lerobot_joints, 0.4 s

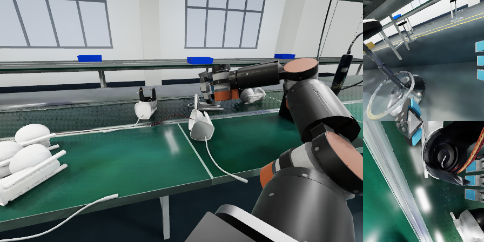R joints 34 30 129 78 31 -65 -97, 523 -847 62, -28 3 -96, 3 100 2, 116, tips -101 -41 147, -148 -179 139, -118 -196 137, -90 -213 135. L joints -79 -76 -125 85 -69 -107 -2, 458 447 -450, 87 31 -38, 31 -95 -7, 144, tips -105 36 147, -157 204 127, -127 221 126, -95 235 127. Torso joints 210. Base. Head -51 25. Camera 100 -37 335, 57 -71 -41, -78 -63 1
{"right_j1.pos": 34.1, "right_j2.pos": 30.2, "right_j3.pos": 128.8, "right_j4.pos": 77.8, "right_j5.pos": 31.2, "right_j6.pos": -65.3, "right_j7.pos": -96.9, "right_grip.pos": 82, "right_thumb_x.pos": -101.2, "right_thumb_y.pos": -41.4, "right_thumb_z.pos": 147.5, "right_index_x.pos": -147.6, "right_index_y.pos": -179.2, "right_index_z.pos": 139.0, "right_middle_x.pos": -118.3, "right_middle_y.pos": -195.8, "right_middle_z.pos": 137.1, "right_ring_x.pos": -89.7, "right_ring_y.pos": -213.3, "right_ring_z.pos": 134.6, "left_j1.pos": -79.0, "left_j2.pos": -75.8, "left_j3.pos": -125.3, "left_j4.pos": 84.9, "left_j5.pos": -69.3, "left_j6.pos": -106.5, "left_j7.pos": -2.0, "left_grip.pos": 99, "left_thumb_x.pos": -104.5, "left_thumb_y.pos": 35.5, "left_thumb_z.pos": 147.1, "left_index_x.pos": -156.5, "left_index_y.pos": 204.2, "left_index_z.pos": 127.5, "left_middle_x.pos": -126.6, "left_middle_y.pos": 221.2, "left_middle_z.pos": 126.4, "left_ring_x.pos": -94.7, "left_ring_y.pos": 234.7, "left_ring_z.pos": 126.8, "t1.pos": 210.1, "forward.pos": 0.0, "left.pos": 0.0, "turn_left.pos": 0.0, "pan.pos": -50.9, "tilt.pos": 25.1}

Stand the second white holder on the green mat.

{"right_j1.pos": 34.1, "right_j2.pos": 30.2, "right_j3.pos": 128.9, "right_j4.pos": 77.8, "right_j5.pos": 31.3, "right_j6.pos": -65.3, "right_j7.pos": -96.9, "right_grip.pos": 54, "right_thumb_x.pos": -99.6, "right_thumb_y.pos": -51.7, "right_thumb_z.pos": 143.7, "right_index_x.pos": -124.4, "right_index_y.pos": -147.5, "right_index_z.pos": 145.0, "right_middle_x.pos": -92.7, "right_middle_y.pos": -157.9, "right_middle_z.pos": 141.6, "right_ring_x.pos": -65.2, "right_ring_y.pos": -174.0, "right_ring_z.pos": 138.5, "left_j1.pos": -79.0, "left_j2.pos": -75.8, "left_j3.pos": -125.3, "left_j4.pos": 84.9, "left_j5.pos": -69.3, "left_j6.pos": -106.5, "left_j7.pos": -2.0, "left_grip.pos": 99, "left_thumb_x.pos": -104.5, "left_thumb_y.pos": 35.5, "left_thumb_z.pos": 147.1, "left_index_x.pos": -157.0, "left_index_y.pos": 204.9, "left_index_z.pos": 126.9, "left_middle_x.pos": -126.8, "left_middle_y.pos": 221.4, "left_middle_z.pos": 126.2, "left_ring_x.pos": -94.8, "left_ring_y.pos": 234.8, "left_ring_z.pos": 126.7, "t1.pos": 210.1, "forward.pos": -0.1, "left.pos": 0.0, "turn_left.pos": 0.0, "pan.pos": -50.8, "tilt.pos": 25.1}
